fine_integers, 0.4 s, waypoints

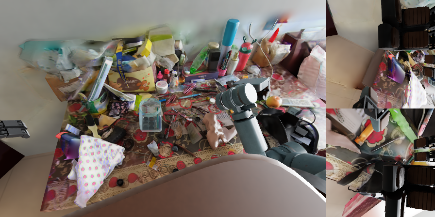R 393 -568 95, -39 -5 -92, 0 100 -6, 71, tips -75 -65 115, -91 -146 119, -69 -161 116, -14 -81 61, 5 -92 53. L 413 361 213, 25 9 -96, 64 -76 10, 114, tips -78 57 117, -103 183 107, -79 197 103, -12 82 61, 8 92 53. Base. Head -22 49. Camera 58 -22 627, 61 -23 -76, -35 -94 0
39316,-56834,9481,-201,-27424,769,7139,-7521,-6475,11455,-9116,-14647,11879,-6900,-16107,11578,-1412,-8118,6063,542,-9183,5267,41298,36129,21324,29131,10895,4214,11358,-7828,5742,11750,-10332,18335,10714,-7921,19685,10301,-1211,8232,6072,829,9182,5293,0,0,0,-3829,8549

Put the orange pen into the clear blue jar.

35622,-52659,5604,-3903,-27215,1058,7296,-7496,-6496,11437,-9091,-14598,11880,-6873,-16053,11583,-1412,-8122,6073,542,-9190,5285,41295,36137,21328,29119,10907,4209,11577,-7790,5826,11713,-10311,18296,10733,-7907,19656,10317,-1213,8248,6107,829,9179,5285,-1,-1,-3,-3806,8544
